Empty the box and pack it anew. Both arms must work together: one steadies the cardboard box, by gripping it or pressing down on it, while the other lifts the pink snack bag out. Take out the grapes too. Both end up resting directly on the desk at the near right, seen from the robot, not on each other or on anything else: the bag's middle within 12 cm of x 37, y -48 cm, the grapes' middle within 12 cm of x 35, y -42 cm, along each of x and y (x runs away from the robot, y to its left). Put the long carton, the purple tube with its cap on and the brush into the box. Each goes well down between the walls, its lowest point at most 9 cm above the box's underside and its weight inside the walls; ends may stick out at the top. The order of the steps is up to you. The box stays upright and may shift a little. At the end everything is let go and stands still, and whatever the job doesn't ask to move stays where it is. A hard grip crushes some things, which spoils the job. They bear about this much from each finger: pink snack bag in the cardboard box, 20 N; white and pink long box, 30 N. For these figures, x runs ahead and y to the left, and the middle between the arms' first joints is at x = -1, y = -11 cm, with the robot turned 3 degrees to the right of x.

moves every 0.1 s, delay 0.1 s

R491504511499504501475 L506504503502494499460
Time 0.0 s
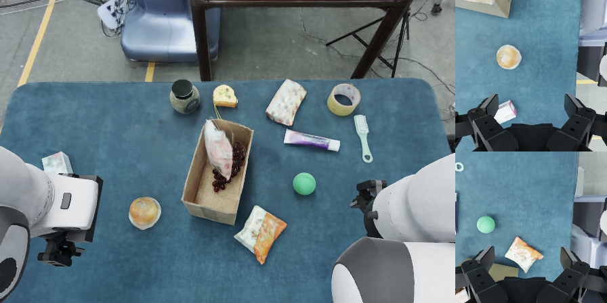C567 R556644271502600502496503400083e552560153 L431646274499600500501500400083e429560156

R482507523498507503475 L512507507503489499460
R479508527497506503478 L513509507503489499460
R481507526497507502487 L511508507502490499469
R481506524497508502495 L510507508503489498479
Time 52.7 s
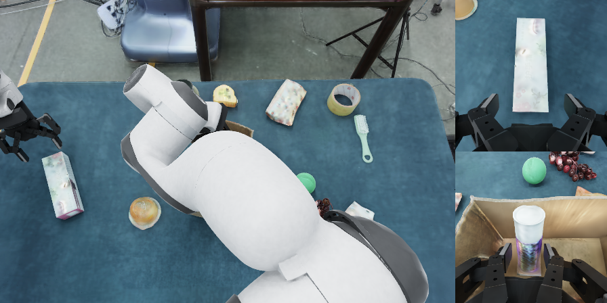C567 R496686329554583487477500403043e520586243 L369699331521586454410499457085e396599256

R484462503
R491463502
R497459502
R515471500505504501509
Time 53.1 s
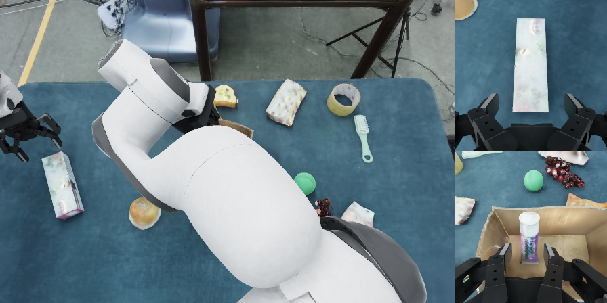C567 R493670330554583488476501403044e521582240 L369699331521586454410499457085e396599256

R530488498510507503509
R529504496508506503507
R528504496508505503500
R526501499510507503500
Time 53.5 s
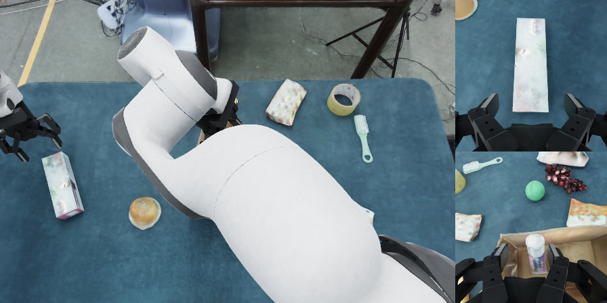C567 R505669330549587493466512407052e528573234 L369699331521586454410499457085e396599256

R532503497510507503500
R536503497510507504500
R532504498510507504500
R530503497509507504500
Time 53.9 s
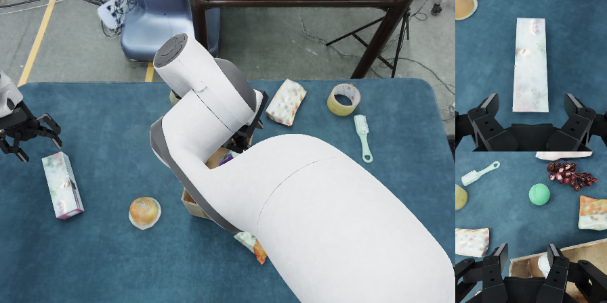C567 R517670330544590500456521413052e534567228 L369699331521586454410499457085e396599256

R533502497509507504500
R532502498510508504500
R530503497509507504500
R531503497509507504500
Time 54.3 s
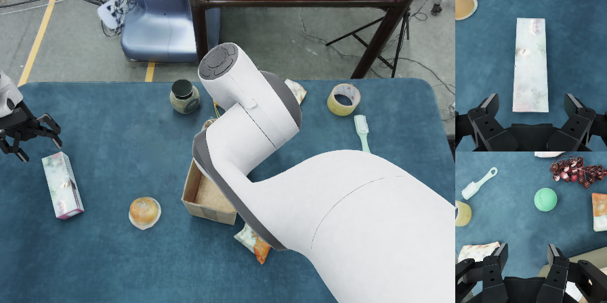C567 R531671330538592507445528422052e541562222 L369699331521586454410499457085e396599256

R532503498510508505500
R532503497509507505500
R532503497508507505500
R532504498508508505500
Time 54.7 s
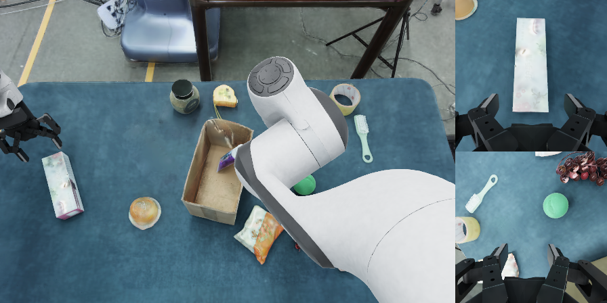C567 R544672329531594514433532433052e547559217 L369699331521586454410499457085e396599256

R529504499508508505500
R531506498508508506500
R531506498509508506500
R529507497508507506500
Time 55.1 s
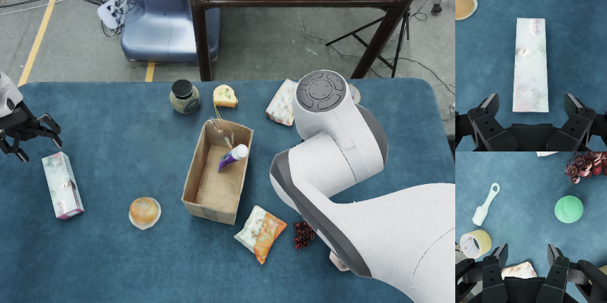C567 R559675330524594523421533448052e551558215 L369699331521586454410499457085e396599256

R529509497507507506500
R528510498507508507500
R527509499507507506500
R528513499507507507500
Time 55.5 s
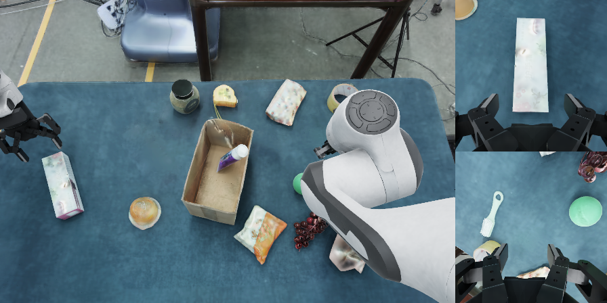C567 R570678329519594529414530459052e554558215 L369699331521586454410499457085e396599256

R526514499507508508500
R526514500506507507500
R527515499506507507500
R524517500507507508500
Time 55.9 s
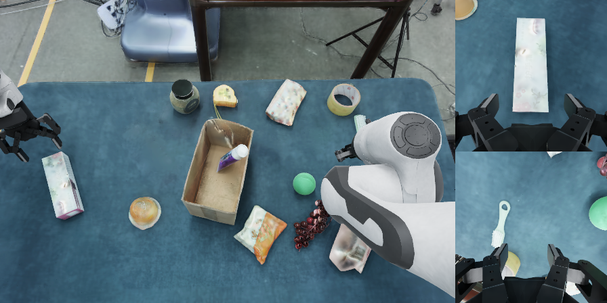C567 R583684329512592536406522475052e558560219 L369699331521586454410499457085e396599256

R524518500506506508500
R525518500506507508500
R523515502506507509500
R523515502506506508500
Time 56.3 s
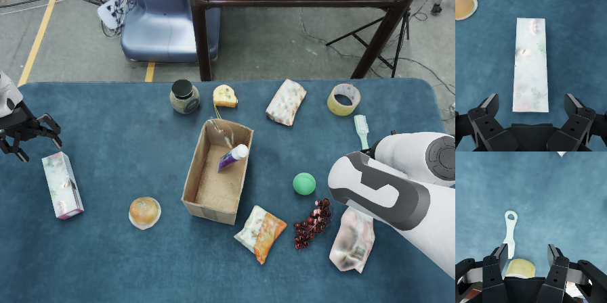C567 R595692328506590543402512487052e565563224 L369699331521586454410499457085e396599256

R513511502504503505500
R507506504503502504500
R505505503503503504500
R512507501503503504500
